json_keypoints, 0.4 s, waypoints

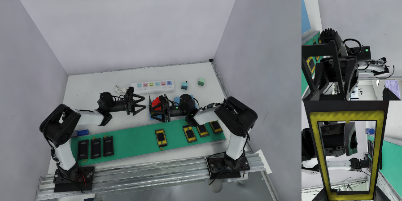R 252 -23 177, 1 100 -9, -11 -9 -99, 57. L 296 27 214, 5 -100 0, 1 0 100, 82. Camera -180 -6 967, 55 -1 -84, -6 -100 -3
{"right": {"points": [250.9, -142.1, 188.1, 256.3, -19.2, 215.1, 247.6, -26.1, 139.3]}, "left": {"points": [289.4, 146.8, 214.0, 296.3, 27.2, 265.6, 295.8, 26.8, 163.3]}}

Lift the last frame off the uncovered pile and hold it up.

{"right": {"points": [260.7, -138.1, 216.8, 266.3, -17.6, 245.1, 264.6, -18.8, 183.6]}, "left": {"points": [288.3, 146.9, 213.1, 295.6, 27.3, 265.0, 295.0, 26.8, 162.3]}}
